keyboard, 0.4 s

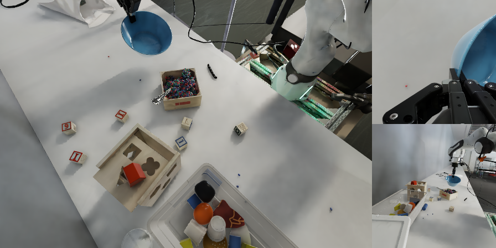R -189 380 608, 2 100 -5, 74 -5 -67, 4. Camera 542, 1 89 45, 100 -1 0

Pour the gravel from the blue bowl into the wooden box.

> a7 f51 w16 k8 l10 x4
